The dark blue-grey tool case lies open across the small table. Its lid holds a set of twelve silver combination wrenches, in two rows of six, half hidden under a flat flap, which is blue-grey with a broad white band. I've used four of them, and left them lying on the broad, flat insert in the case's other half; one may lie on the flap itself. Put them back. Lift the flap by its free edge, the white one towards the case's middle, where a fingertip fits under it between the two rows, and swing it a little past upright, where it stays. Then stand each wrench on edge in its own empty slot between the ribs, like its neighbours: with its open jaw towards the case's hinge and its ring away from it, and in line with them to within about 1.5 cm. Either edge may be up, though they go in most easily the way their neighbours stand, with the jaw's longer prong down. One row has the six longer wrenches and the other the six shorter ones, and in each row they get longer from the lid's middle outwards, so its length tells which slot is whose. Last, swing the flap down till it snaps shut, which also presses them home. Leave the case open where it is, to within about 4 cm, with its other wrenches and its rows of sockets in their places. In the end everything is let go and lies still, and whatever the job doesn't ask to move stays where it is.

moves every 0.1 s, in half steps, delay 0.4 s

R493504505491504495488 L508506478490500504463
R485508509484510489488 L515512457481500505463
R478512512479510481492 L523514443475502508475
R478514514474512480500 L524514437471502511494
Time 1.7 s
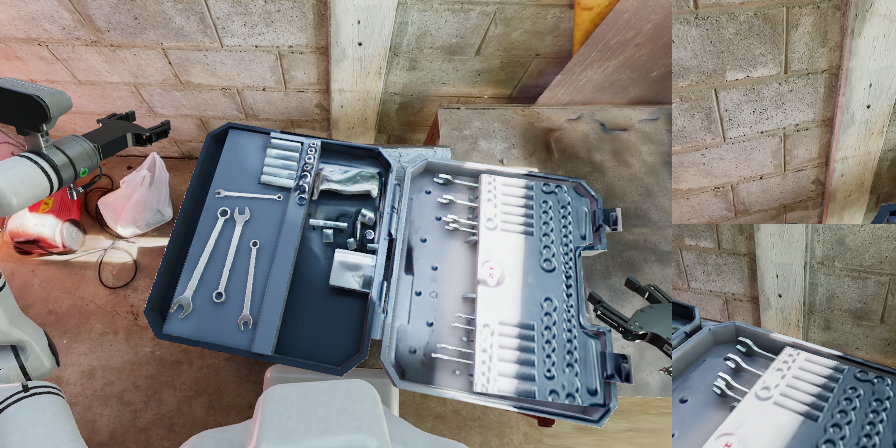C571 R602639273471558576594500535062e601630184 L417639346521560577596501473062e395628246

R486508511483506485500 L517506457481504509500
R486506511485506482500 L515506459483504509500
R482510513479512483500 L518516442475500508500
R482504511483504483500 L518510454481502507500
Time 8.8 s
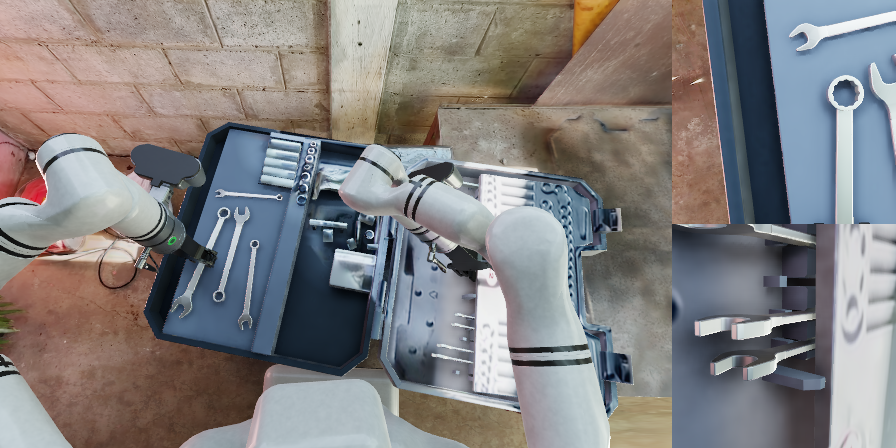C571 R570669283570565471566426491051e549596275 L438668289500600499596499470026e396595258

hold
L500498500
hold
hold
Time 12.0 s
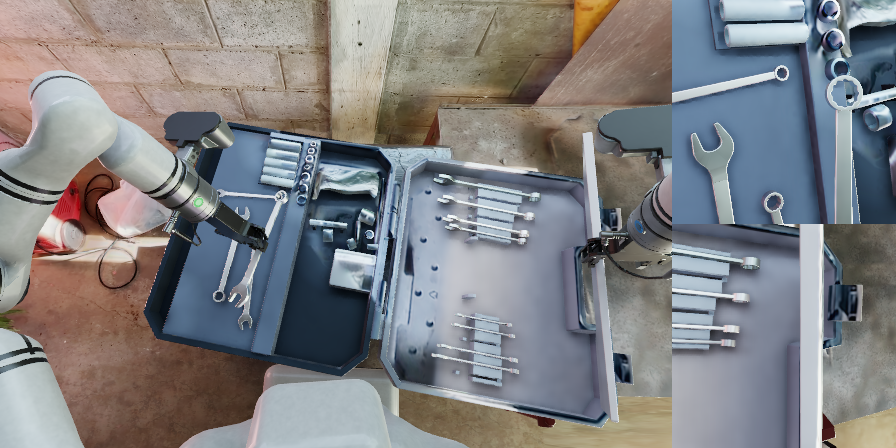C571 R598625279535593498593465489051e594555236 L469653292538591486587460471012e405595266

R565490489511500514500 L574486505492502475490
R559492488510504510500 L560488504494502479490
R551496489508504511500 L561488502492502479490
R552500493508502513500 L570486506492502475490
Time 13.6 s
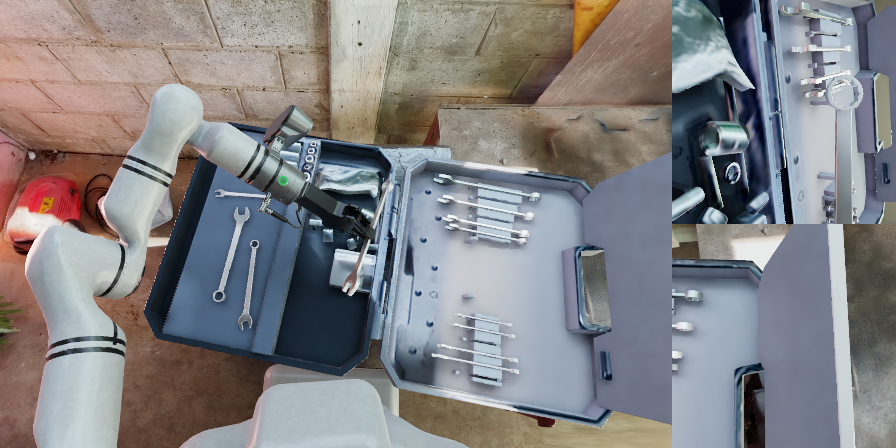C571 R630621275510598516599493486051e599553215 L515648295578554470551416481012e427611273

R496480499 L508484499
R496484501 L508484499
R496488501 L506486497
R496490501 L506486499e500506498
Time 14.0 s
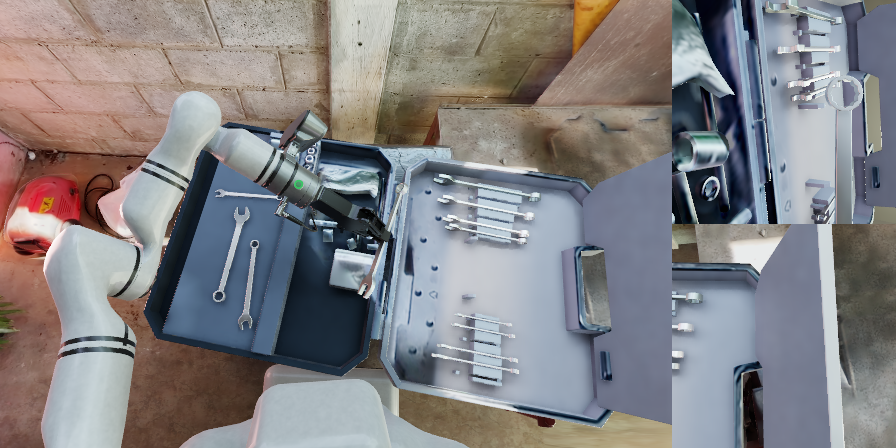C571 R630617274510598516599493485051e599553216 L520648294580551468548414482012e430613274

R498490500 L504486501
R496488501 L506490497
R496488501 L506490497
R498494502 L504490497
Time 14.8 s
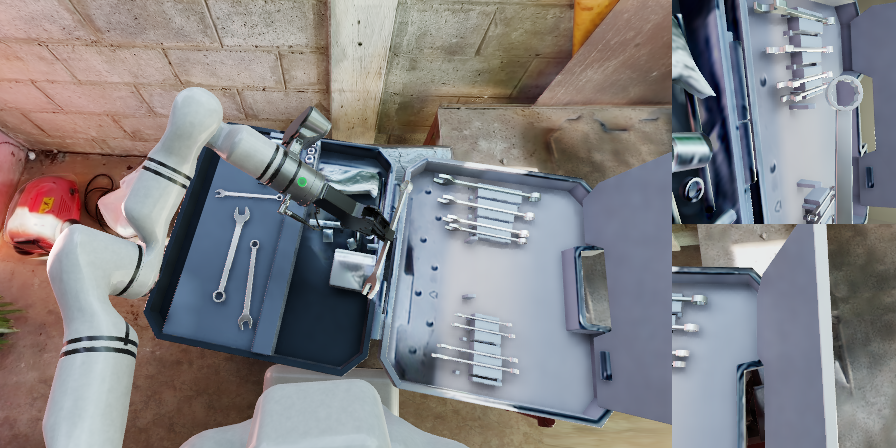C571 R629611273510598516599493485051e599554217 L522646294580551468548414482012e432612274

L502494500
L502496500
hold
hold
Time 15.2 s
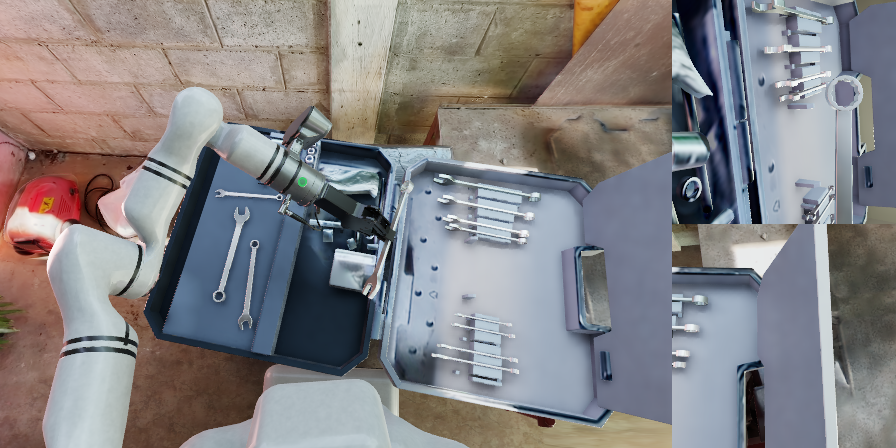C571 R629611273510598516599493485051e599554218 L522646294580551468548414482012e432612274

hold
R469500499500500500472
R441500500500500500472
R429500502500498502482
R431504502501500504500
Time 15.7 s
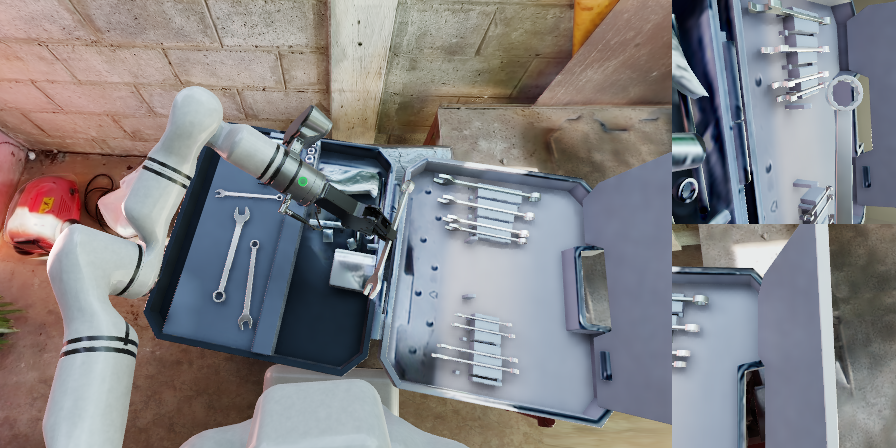C571 R629611273510598516599493486051e599554217 L522645294580550468547414482012e432612274

R438504503501500504500
R438506505499500508500
R434512505500500510500
R434514503500500510500
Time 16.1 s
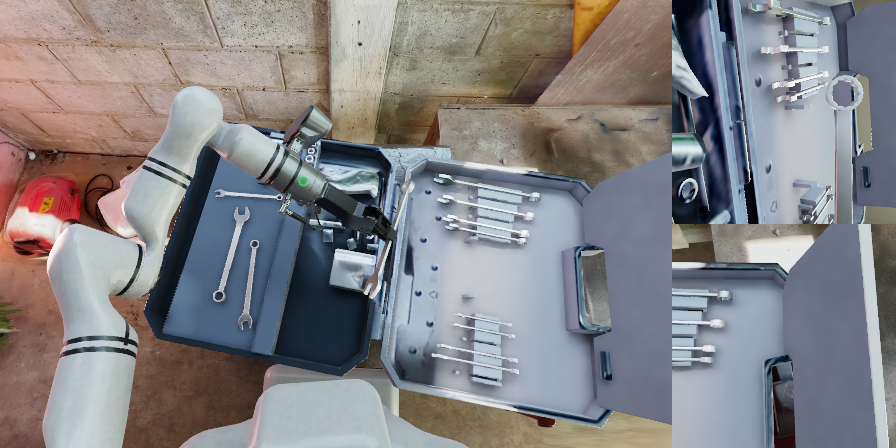C571 R617612273508598515599494484023e599553214 L522645294580550468547414482012e432612274

R434514503500502510500
R432516506500504512500
R432516506500502512500
R432516506498502513500
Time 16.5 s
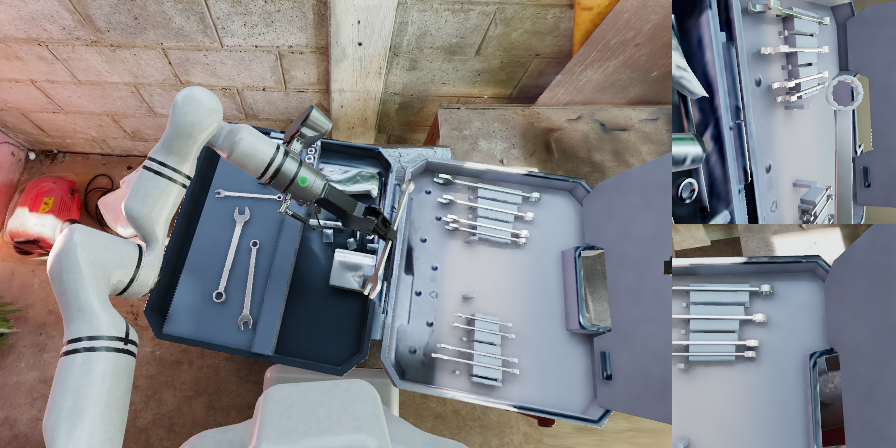C571 R604614274503599515599500483022e598552213 L522645294580550468547414482012e432612274

R430518506498502514500
R432518508500500514500
R434518505500502512500
R430518506498502513500
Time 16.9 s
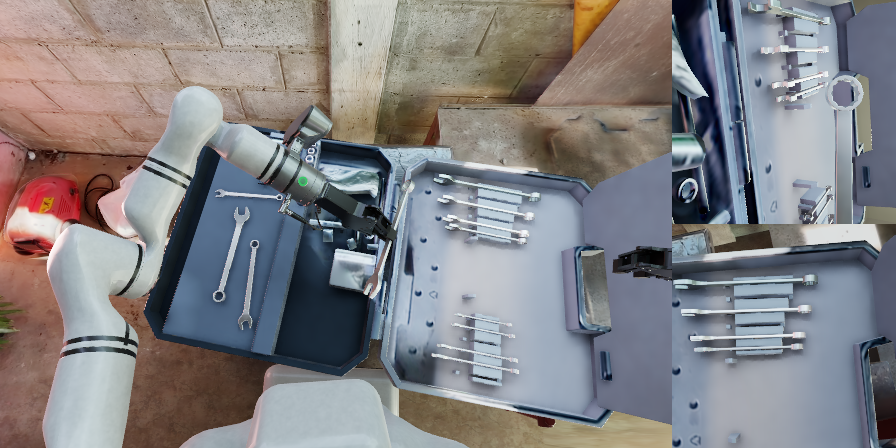C571 R590617275495599515598508480022e598552213 L522645294580550468547414482012e432612274

R430518506498500513500
R432518506498502513500
R430518504498502514500
R432518504500502514500
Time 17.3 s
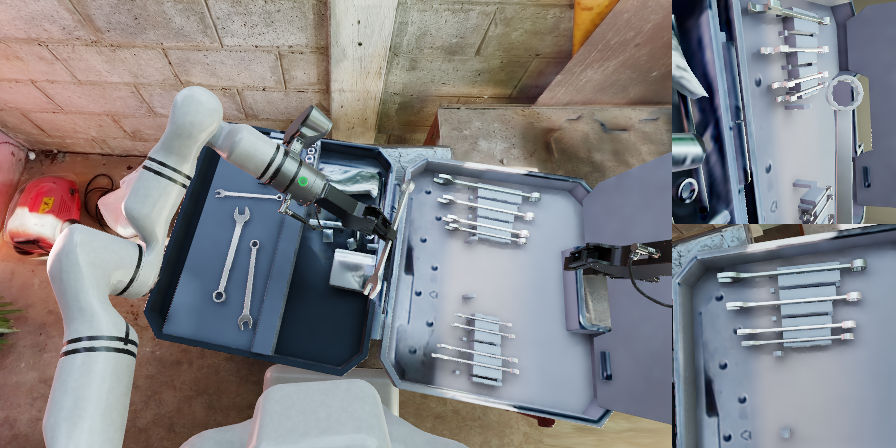C571 R576621277485598514596517478022e598552214 L522645294580550468547414482012e432612274

R432518504500502512500
R430518504498502513500e508514525
R430516504498502513500e511516527
R443528502494506513500
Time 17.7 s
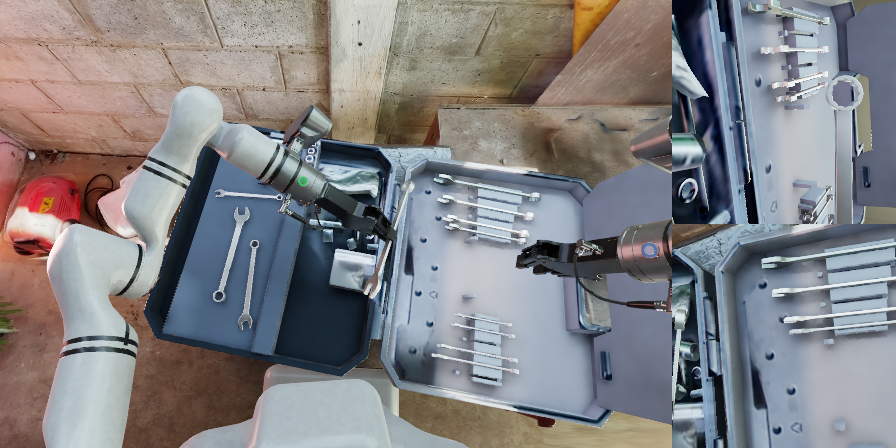C571 R562624278476596514593526476022e599553217 L522645294580550468547414482012e432612274

R436524503496502513500
R432520504498502514500
R432520504500502514500
R432522504498502513500
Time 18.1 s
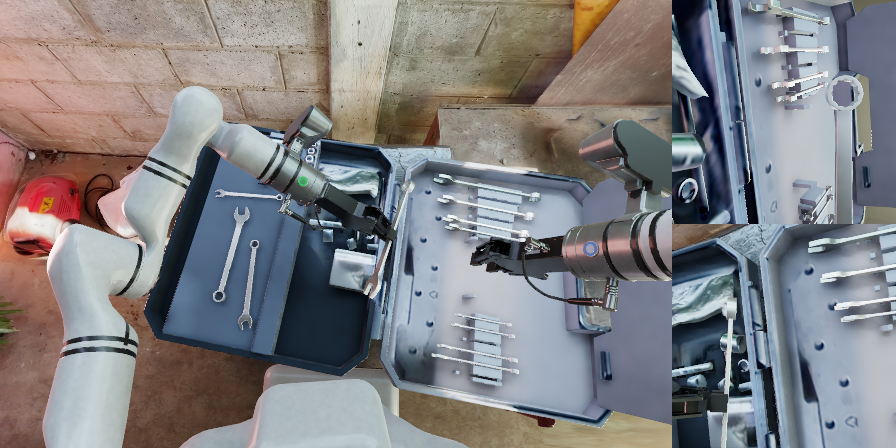C571 R548627279468594514590535473022e600555221 L522645294580550468547414482012e432612274

R436522503498500511500
R438528505500500510500
R444534504499502508500
R454532502499500506500
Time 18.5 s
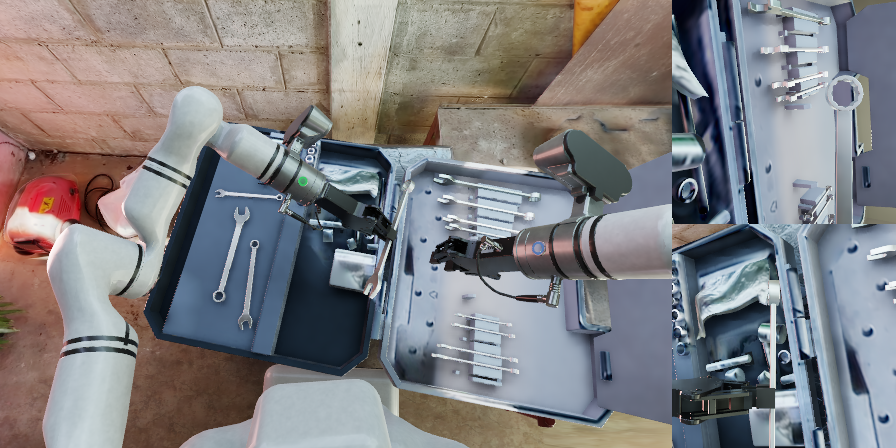C571 R534631281459590515585543471022e600557226 L522645294580550468547414482012e432612274

R468520502
R480522501e500516524
R484524501e502518524
R487526498
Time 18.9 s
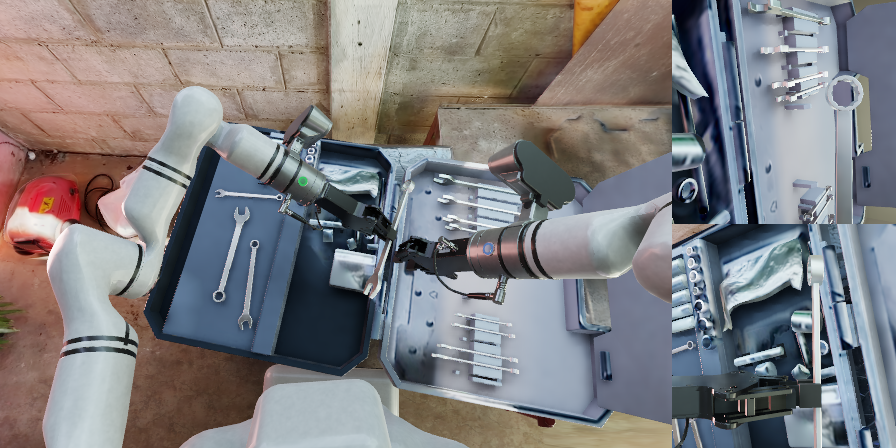C571 R523637282454587515582549469022e599559233 L522645294580550468547414482012e432612274

R490520500
R492518501
R494514499
R494512499
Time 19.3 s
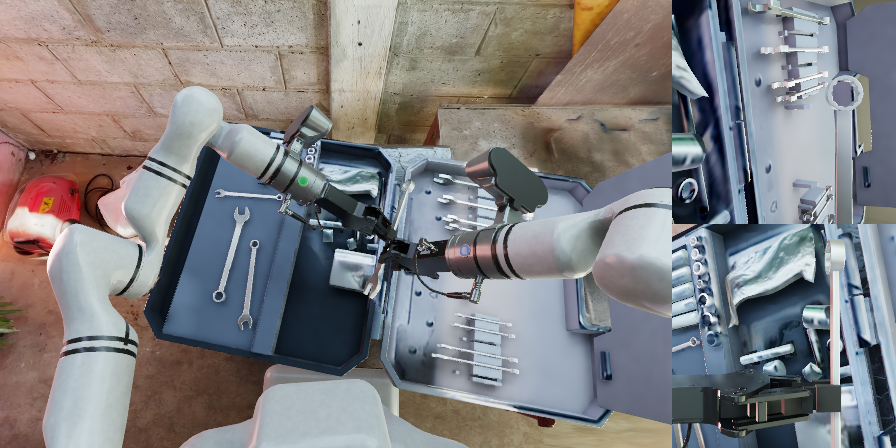C571 R518641283453587515582549470022e599562238 L522645294580550468547414482012e432612274

R494510499
R494510499
R494510499
R498508498
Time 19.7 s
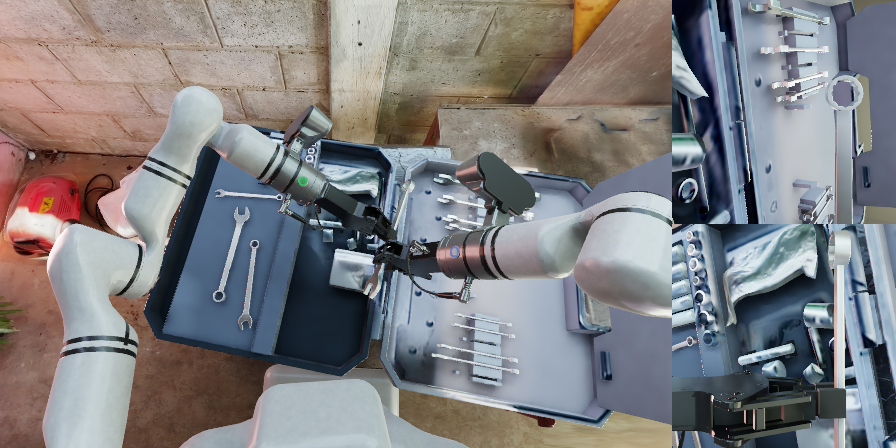C571 R517644283453587515582549470022e598563240 L522645294580550468547414482012e432612274

hold
hold
hold
R500502500498502500478
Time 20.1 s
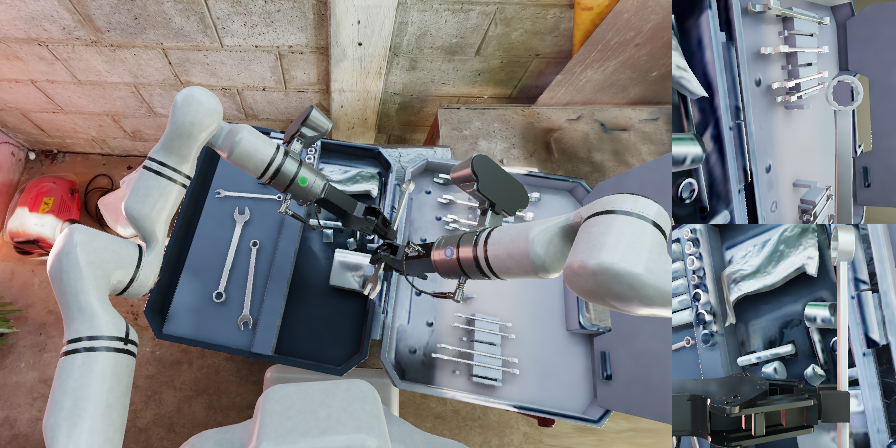C571 R516646283453587515582549470022e598563242 L522645294580550468547414482012e432612274

R500502500498502500478
R500500500500500500490
hold
hold
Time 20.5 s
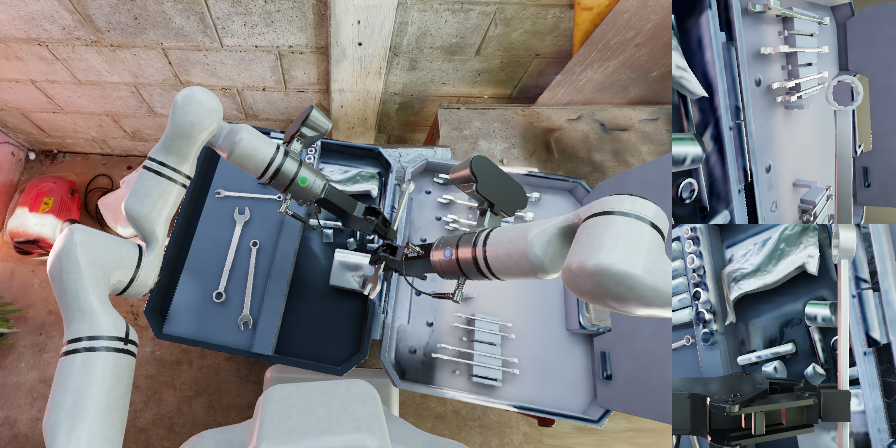C571 R516646283453587514581549470017e598564242 L522645294580550468547414482012e432612274

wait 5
L500500500500500500514
L500500500500500500509
L500500500500500500507
hold
hold
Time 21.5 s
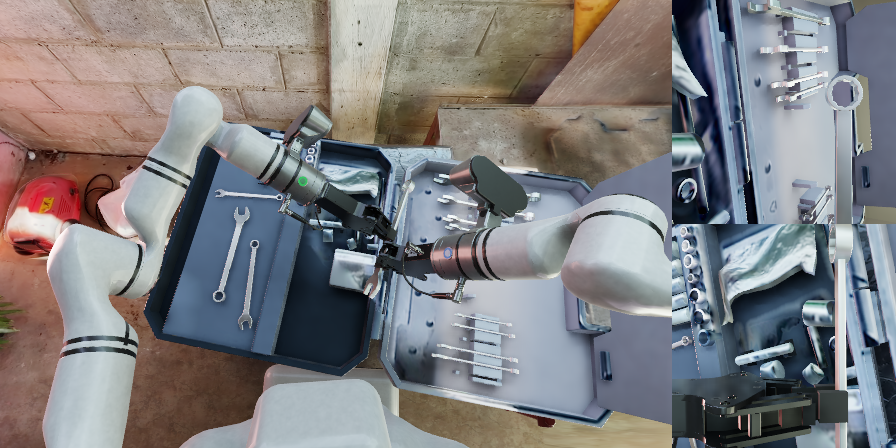C571 R516646283453587514581549469005e598564242 L522645294580550468547414482012e432612274

hold
R514502500498504500496 L485492505
R526502500498506500496 L467484510
R539506512493516497496 L449484513503498508500
R542508521491524495496 L439488513505496515500
R544510533491530495496 L428500508508496523500
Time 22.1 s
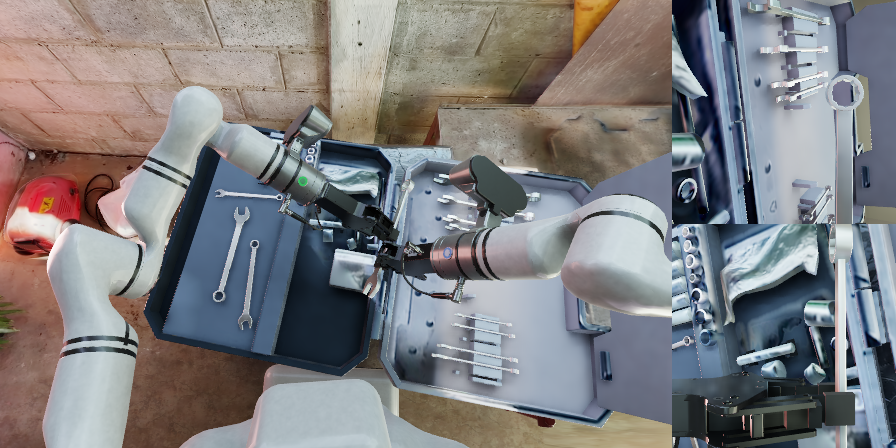C571 R516646283453587514581549469005e598564241 L522645294580550468547414482021e431612274

R543510539489534494496 L423512503509494529500
R527506528493520495496 L449510501507496519500
R522506525493518497496 L449512501507496519500
R534512531489528496496 L433518497507494529500
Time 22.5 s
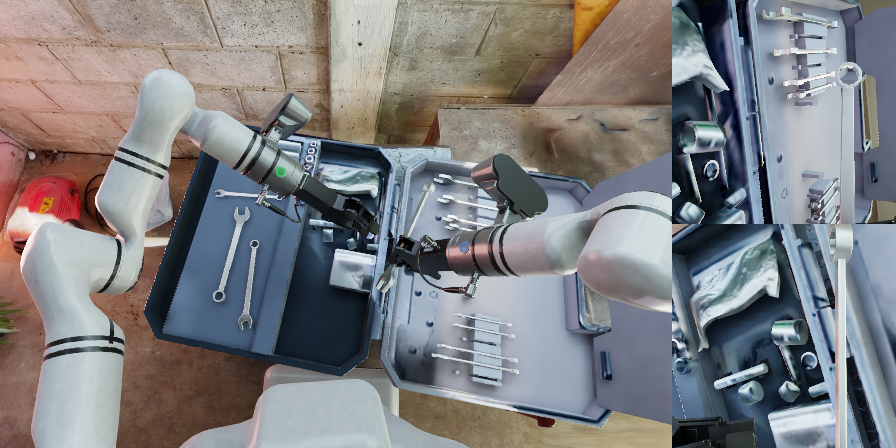C571 R523648286456588516577546457005e599563239 L512642296577556470553417481021e427608274

R527510526493520495496 L445514499506496523500
R522508525493520495496 L445512499508496521500
R532510533489528496496 L433518497509494529500
R527508526493520495496 L447514499506498523500
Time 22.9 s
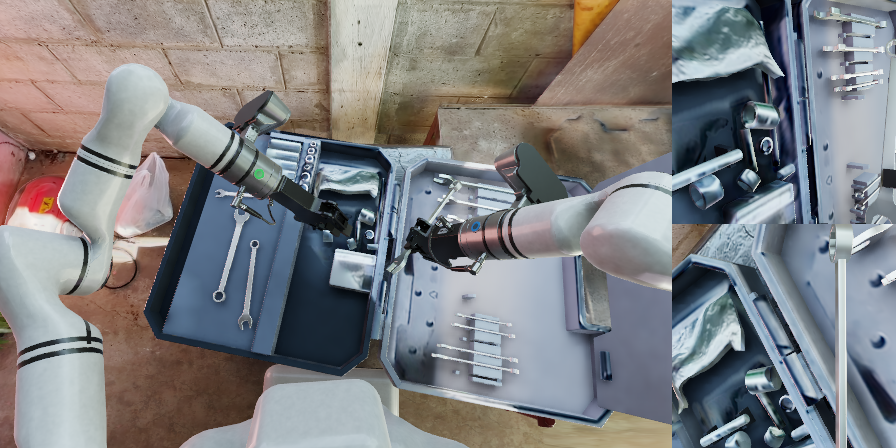C571 R530649292462591518569540439005e598563241 L501644295567570476567428479021e420604272

R524508524493522495496 L447512499506498523500
R532512531489528496496 L435514497509494529500
R527510528493520497496e496516521 L447510499508496521500
R524510524491520495496 L447512499508498521500
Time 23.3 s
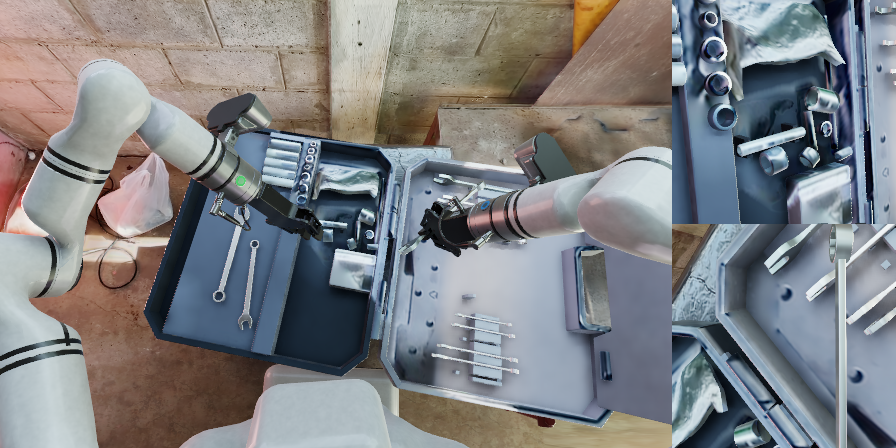C571 R536651298468593518558534426005e597564244 L489647295555582481579442478021e415599271

R536514530487528494496 L430518496507494529500
R526510524493520495496 L447512497506496523500
R522508525493522497496 L447510499508496523500
R534512531489530496496 L435514497509496529500
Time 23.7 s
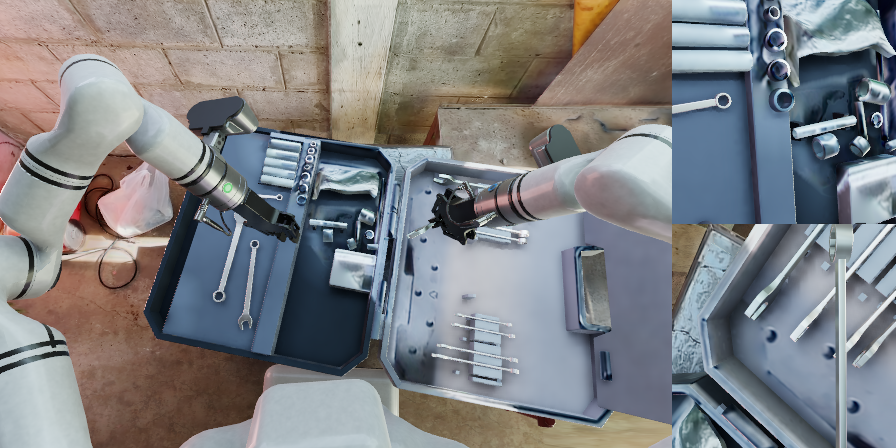C571 R542652303474595518545529416005e595565247 L479649295541590487587457478021e412595269

R527510526491520495496 L447510497506498523500
R522510525491520495496 L449514499506496521500
R532512533489530494496 L437522497509494527500
R524510522491520495496 L453516496505498519500
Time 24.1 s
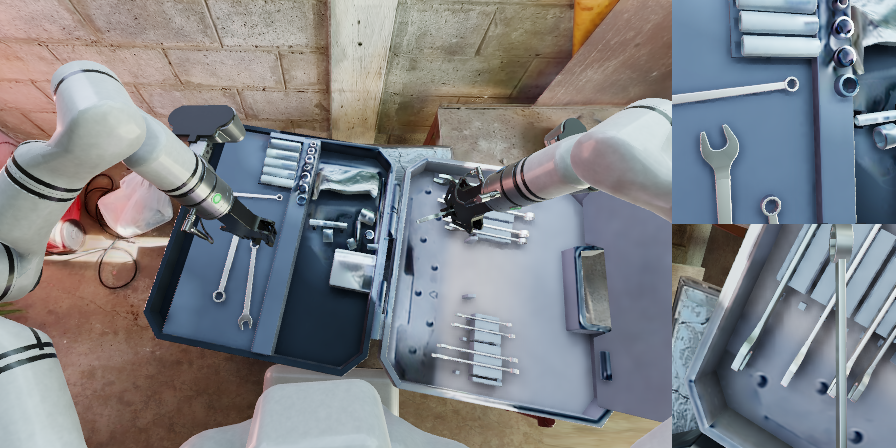C571 R548654309480597516529522407005e592567251 L467652294525597493594474479021e410592268

R522510523491520497496 L465530498503498516500
R534512531489530496496 L461548499505496517500
R524512522493522495496 L475536494502500510500
R516516520493518495496e475532531 L491514497
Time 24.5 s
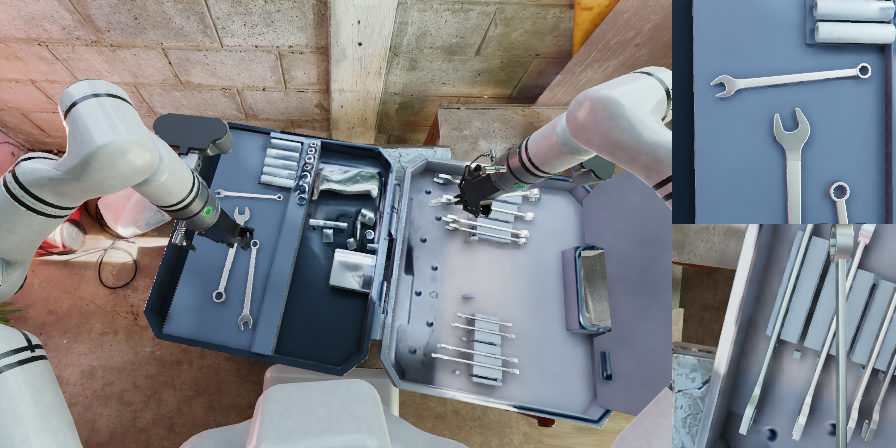C571 R555655315486598513513515402005e588570257 L456655293509600498598491481021e408589267

R522520525491522495496e466542536 L498504500
R523524518491518495496
R509526507494510499496
R503526506496506499496
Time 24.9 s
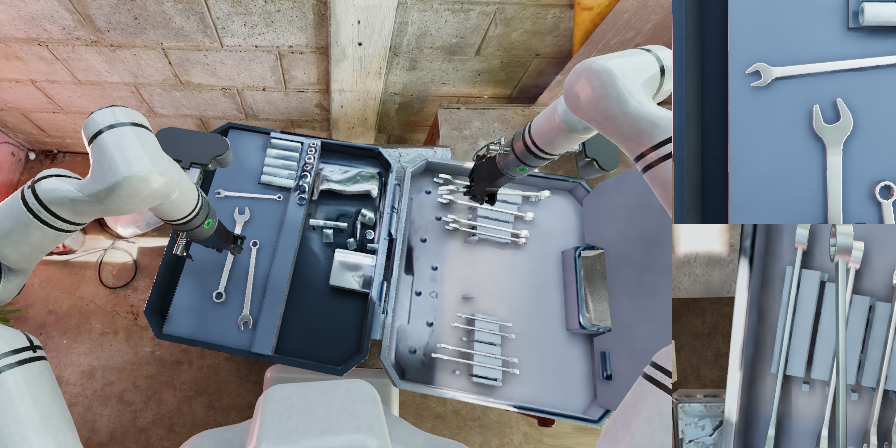C571 R560657320490599510497510401005e583573262 L451661293500600500598500482021e407591266

R505526503496504499496
R504522501498504498496
R504520501
R504518501498502498496 Le500490498
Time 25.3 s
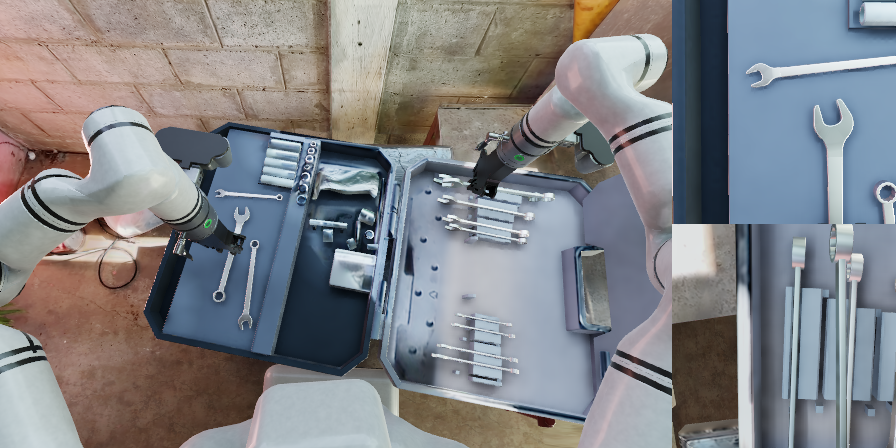C571 R563660324492599507486506401005e578579267 L451662293500600500598500482021e407591266

R504516501 Le500488498
R504514501498504498496 L500496502
R504514501
R504512499
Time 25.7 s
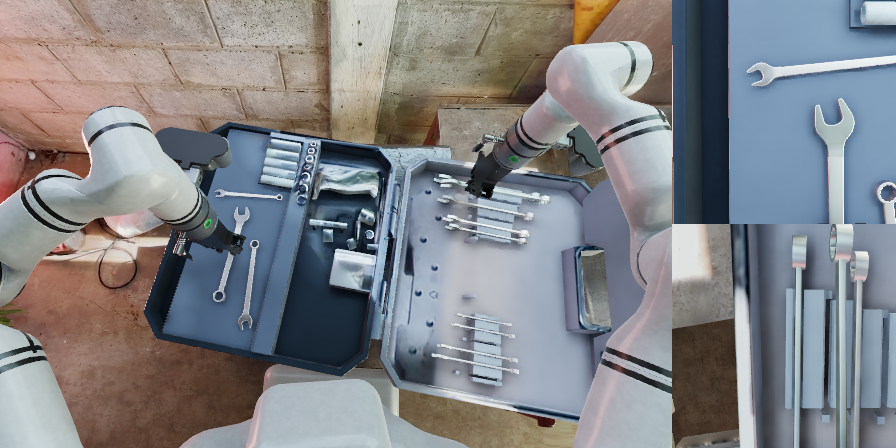C571 R563664325492600506484505401005e577581268 L450662293500600500598500482021e407591266

R504508497
R504504499
R504504499
R504504497
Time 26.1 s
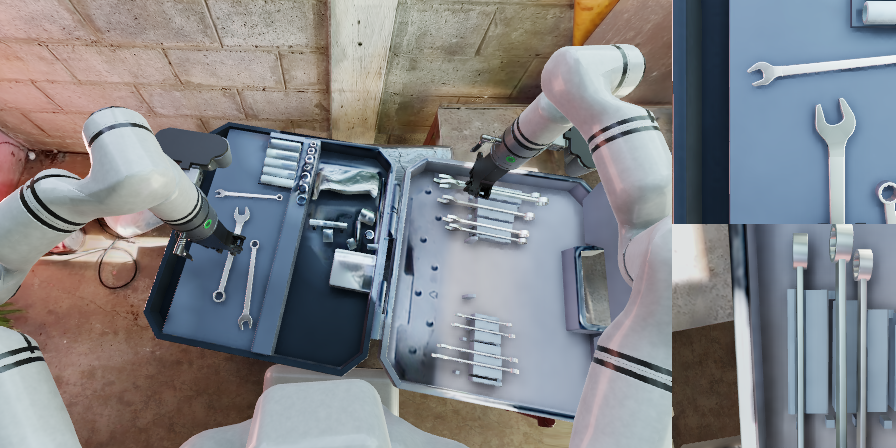C571 R564666326493600505483504402005e575583269 L450662293500600500598500482021e406590266

R504504497
R504502499
hold
hold
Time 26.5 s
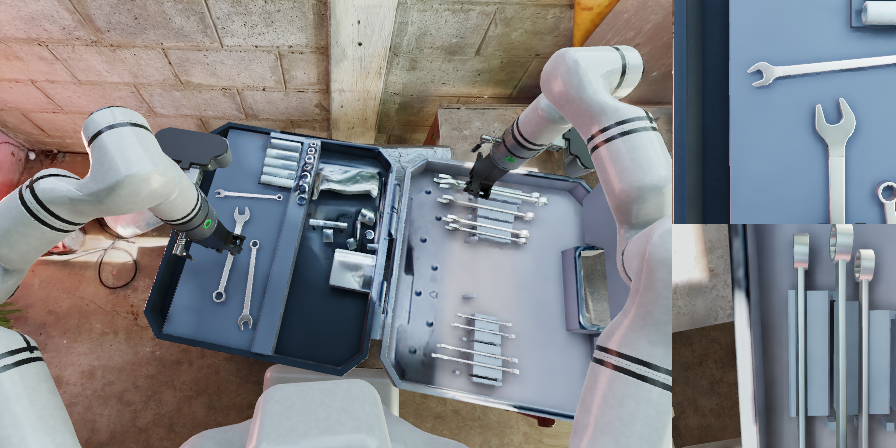C571 R564667326493600505482504402005e575583270 L450662293500600500598500482021e406590266

hold
R500508498 L502512500
R498514500 L502522502
R498514500 L500522500
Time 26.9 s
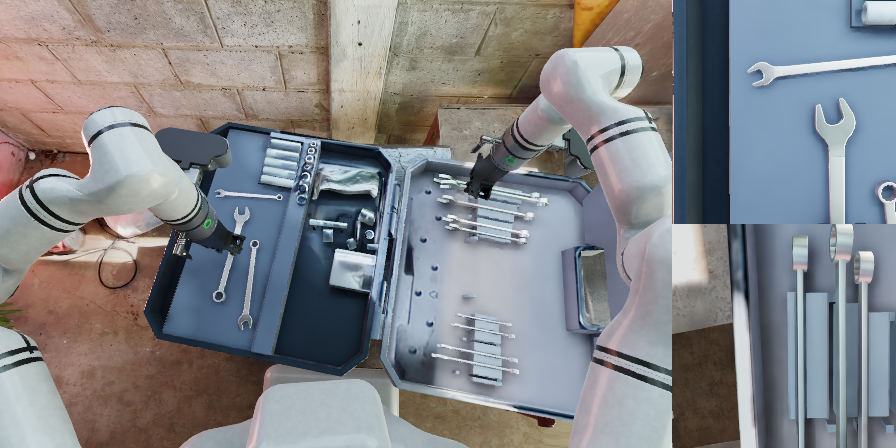C571 R564667325493600505482504402005e575584270 L450662293500600500598500482021e406590266

R498512500 L500518498
R500510500 L498516498
R500510500 L498516498
R500506500 L498512498
R500508500 L500508498
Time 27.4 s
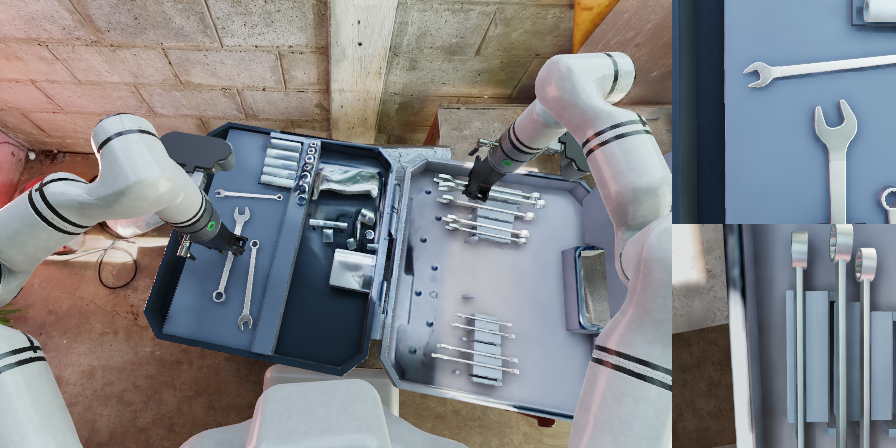C571 R564669325493600505482504402005e576584270 L451665293500600500598500482021e406591266

R502510500 L500508500
R502508500 L500508500
R502506500 L498506498
R502508500
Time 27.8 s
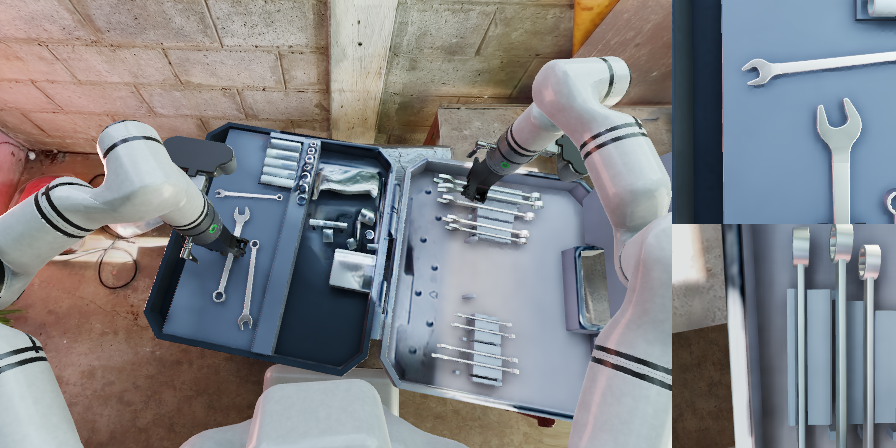C571 R564671326493600505482504402005e576585270 L451667293500600500598500482021e406593266

R502506500
hold
hold
hold
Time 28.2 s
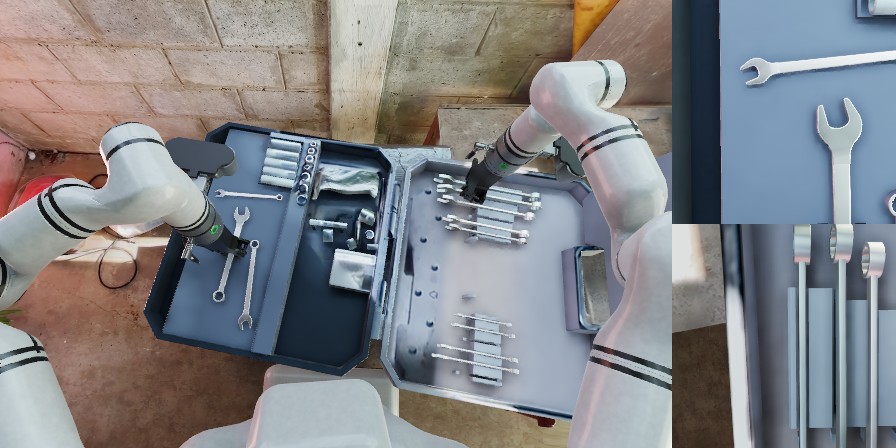C571 R564672326493600505482504402005e576586270 L451668293500600500598500481021e406593266

hold
R502500498500500498514 L500500500500498502480
R502500498500500498505 L500500500500498502480
L500500500500502500490
L500500500500502500491
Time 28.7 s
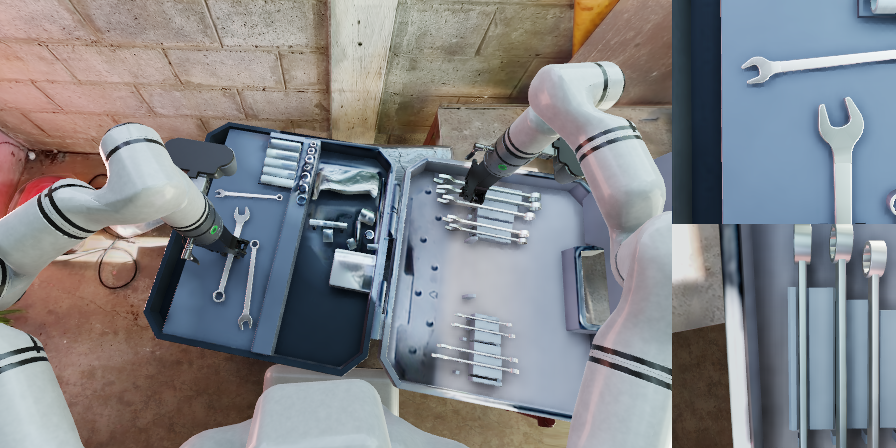C571 R564673326493600505482504402005e576586270 L451668293500600500598500482020e406593266

L500500500500498500491
hold
hold
R498486500 L500488500
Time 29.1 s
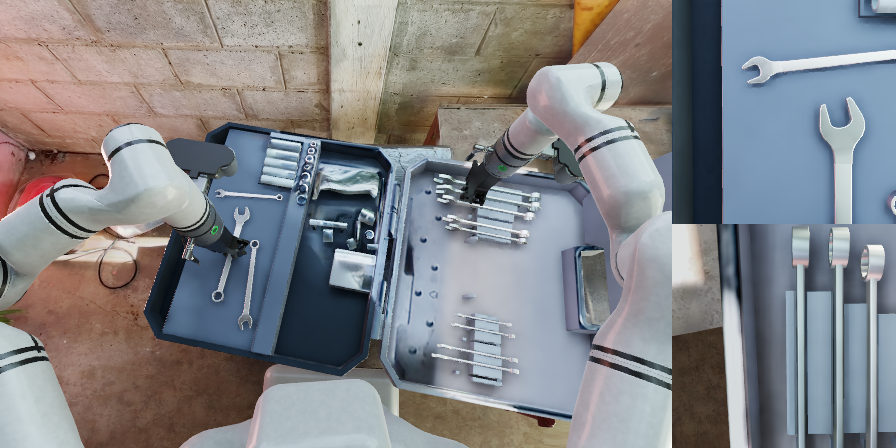C571 R564673325494600505482504402009e576586270 L450668293500600500598500482010e406593266

R500472500 L500476500
R504448499 L503450504
R504432499 L501432504
R502454502 L501452504
